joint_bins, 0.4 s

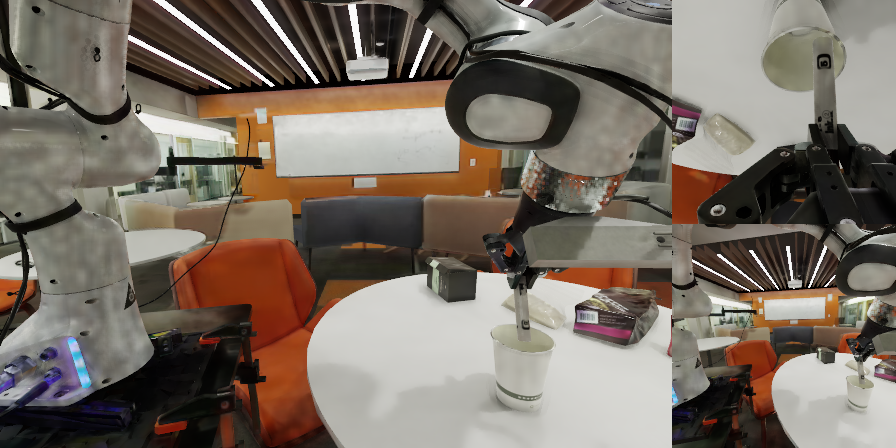R joints -41 32 24 -103 27 127 -113, 641 -106 207, 15 53 -83, -96 28 0, 17. Camera 312 -527 385, 13 97 -18, 99 -14 -4

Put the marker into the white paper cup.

126 136 129 137 130 123 127 1
